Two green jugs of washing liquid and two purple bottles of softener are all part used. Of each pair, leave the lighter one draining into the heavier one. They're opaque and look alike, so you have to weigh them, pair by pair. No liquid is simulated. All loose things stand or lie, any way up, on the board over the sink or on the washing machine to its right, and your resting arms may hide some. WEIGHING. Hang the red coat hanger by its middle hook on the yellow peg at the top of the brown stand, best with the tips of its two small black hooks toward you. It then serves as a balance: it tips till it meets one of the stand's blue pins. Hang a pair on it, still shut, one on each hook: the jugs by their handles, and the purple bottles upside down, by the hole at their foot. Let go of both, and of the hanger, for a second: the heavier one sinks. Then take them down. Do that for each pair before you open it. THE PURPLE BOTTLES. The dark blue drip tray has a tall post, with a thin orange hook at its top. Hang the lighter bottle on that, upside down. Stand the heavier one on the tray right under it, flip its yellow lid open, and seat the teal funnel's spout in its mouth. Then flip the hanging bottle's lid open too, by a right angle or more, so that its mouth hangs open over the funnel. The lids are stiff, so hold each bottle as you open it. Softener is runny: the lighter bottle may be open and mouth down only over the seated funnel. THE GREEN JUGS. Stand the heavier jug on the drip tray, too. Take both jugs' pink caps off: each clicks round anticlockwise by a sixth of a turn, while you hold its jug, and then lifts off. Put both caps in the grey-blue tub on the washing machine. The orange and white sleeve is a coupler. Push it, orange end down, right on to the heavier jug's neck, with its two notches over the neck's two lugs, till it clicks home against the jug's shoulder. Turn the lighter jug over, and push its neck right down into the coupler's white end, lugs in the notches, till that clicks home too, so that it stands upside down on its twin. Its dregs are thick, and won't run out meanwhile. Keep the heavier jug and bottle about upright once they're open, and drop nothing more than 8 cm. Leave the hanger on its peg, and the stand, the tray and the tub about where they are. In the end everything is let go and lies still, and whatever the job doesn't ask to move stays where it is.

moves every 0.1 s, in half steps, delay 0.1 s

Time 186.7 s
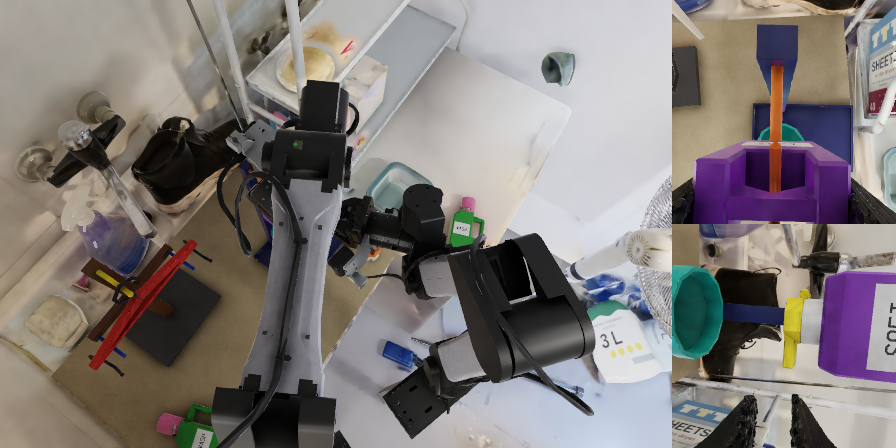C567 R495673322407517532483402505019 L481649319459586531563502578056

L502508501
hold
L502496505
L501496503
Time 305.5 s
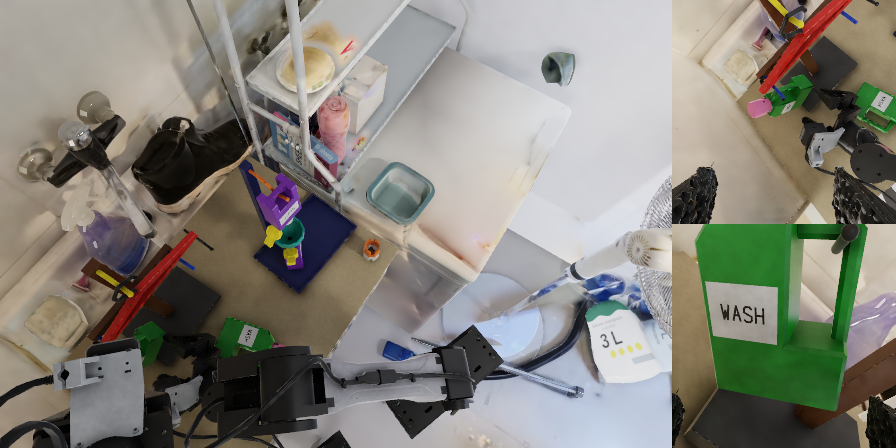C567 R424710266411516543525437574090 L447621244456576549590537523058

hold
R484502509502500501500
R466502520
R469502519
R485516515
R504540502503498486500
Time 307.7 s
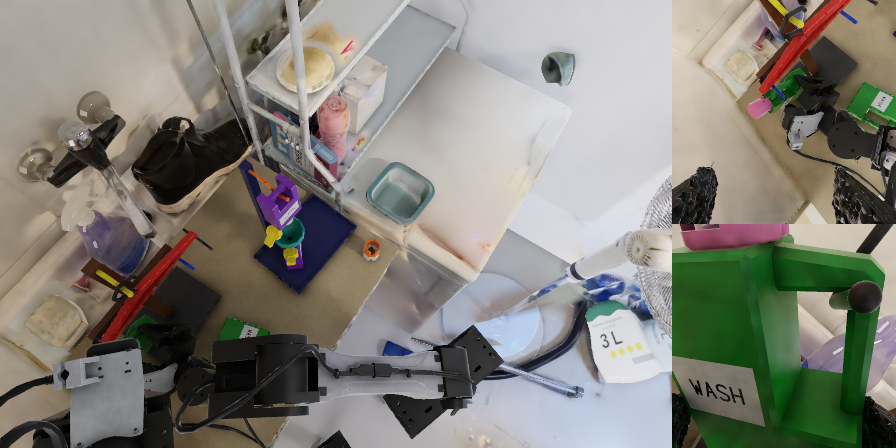C567 R412708271410511543527438573082 L447621244456576549590537523058

R508534498502498485490
R507548495503496479490
R510538490505490471490
R513528484505486462490
R517518482507482454490
R518510476507480449490
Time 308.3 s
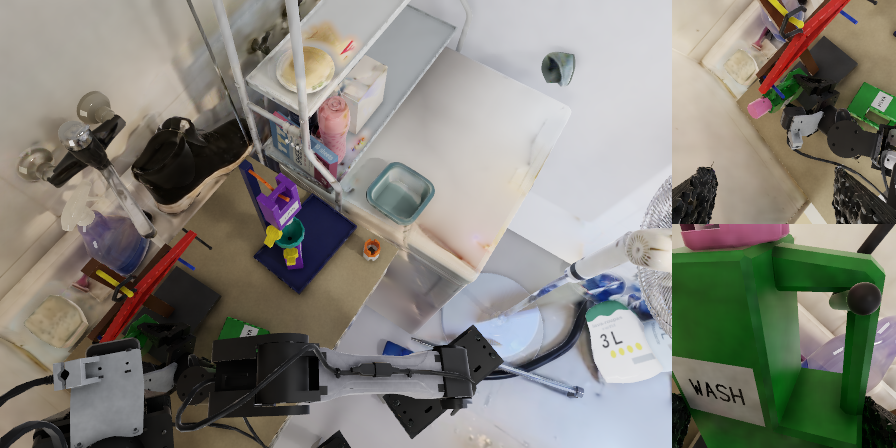C567 R413708271410516541522436573082 L447621244456576549590537523058

R516498470508478452490
R513488464507476458490
R508468461505474466490
R504450459505474475490
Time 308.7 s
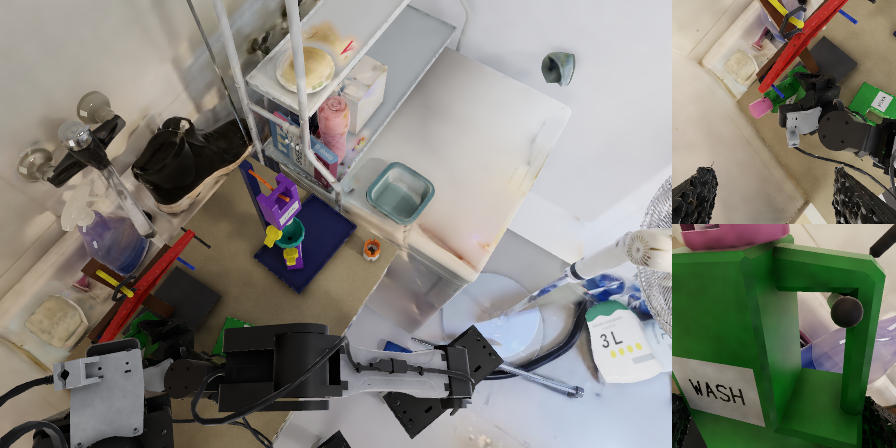C567 R414707272413530540509431572082 L447621244456576549590537523058

R505452455502476483490
R504456452501480494490
R505458453500484500490
R506458451500484504490
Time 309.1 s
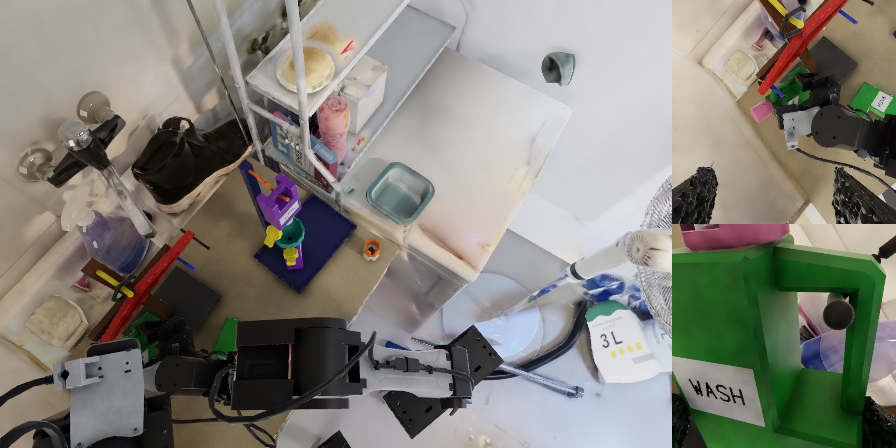C567 R417706271416540537498430571082 L447621244456576549590537523058

R502456451499484506490
R495454451499484506490
R492454452500484509490
R491454454500484509490
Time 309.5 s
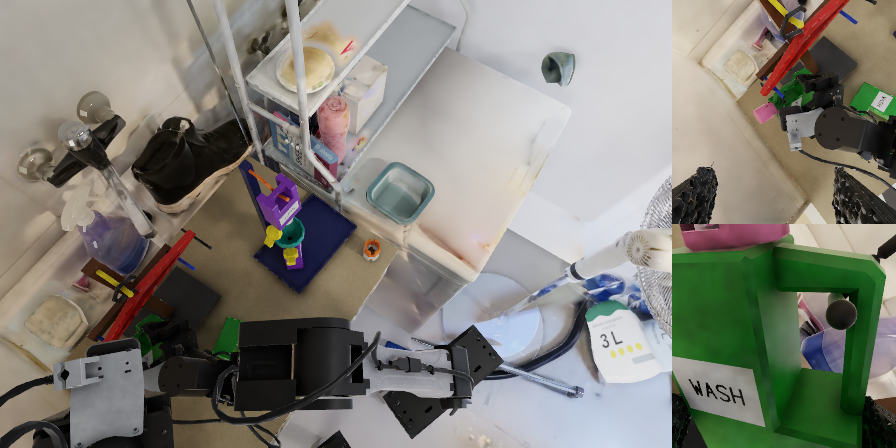C567 R418706271416541536497430571082 L447621244456576549590537523058

R491454454500484509490
R491454454500484509490
R488456459500486509490
R488462475498490508490
R491474491499496506490
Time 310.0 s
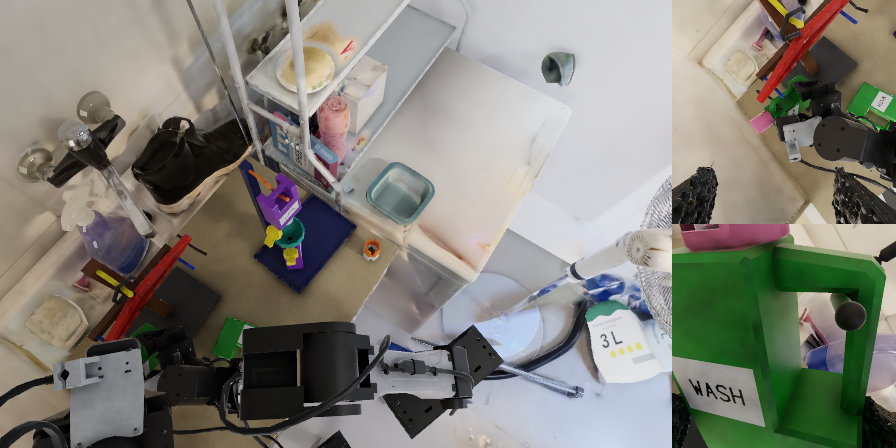C567 R418703265414540531493430571082 L447621244456576549590537523058

R496484503
R496486507499502506490
R496486507499502506490
R494486506499502506490
R494486506499502506490
R494486506499502506490
R494486506499502506490
R494488506499502506490
R494488506499504506490
R494488506500504504490
R494488506500502504490
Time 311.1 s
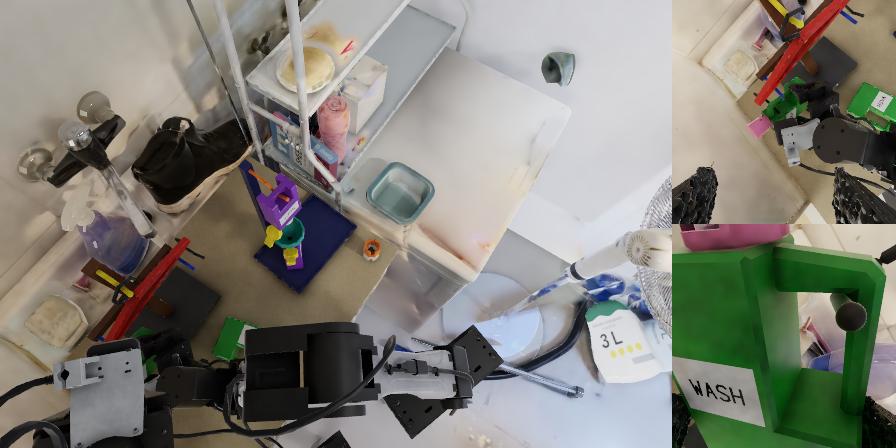C567 R418703264413540529491430571082 L447621244456576549590537523058

R496488507
R495488504
R495488502
R496490503
R496490503
R496490503
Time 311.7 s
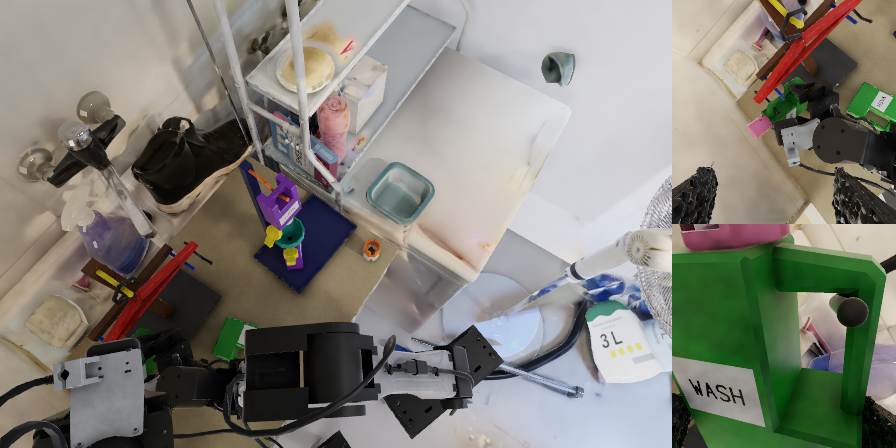C567 R417702264413540529491430571082 L447621244456576549590537523058

R496490503
R497492501
R497492501
R497494501
